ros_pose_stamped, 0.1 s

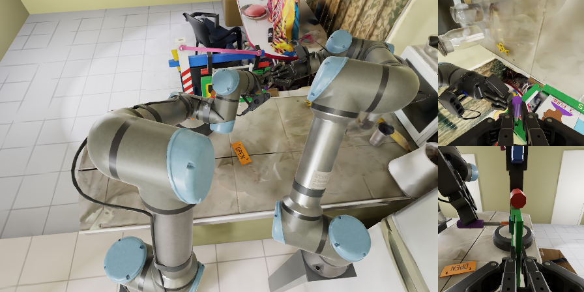R 658 -202 209, -8 97 -25, 100 8 0, 9. L 578 -172 256, 54 -56 -63, -6 72 -69, 14. Camera -155 49 945, 56 -3 -83, -9 -100 -3
right_pose: {position: {x: 0.6576, y: -0.2017, z: 0.2094}, orientation: {x: -0.535, y: -0.581, z: -0.416, w: 0.451}}
right_gripper: {position: 0.0086}
left_pose: {position: {x: 0.5776, y: -0.1722, z: 0.2561}, orientation: {x: -0.133, y: 0.892, z: -0.350, w: 0.252}}
left_gripper: {position: 0.0136}

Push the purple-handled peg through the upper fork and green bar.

right_pose: {position: {x: 0.6571, y: -0.1975, z: 0.2082}, orientation: {x: -0.535, y: -0.580, z: -0.416, w: 0.451}}
right_gripper: {position: 0.0000}
left_pose: {position: {x: 0.5777, y: -0.1721, z: 0.2558}, orientation: {x: -0.133, y: 0.892, z: -0.350, w: 0.253}}
left_gripper: {position: 0.0000}
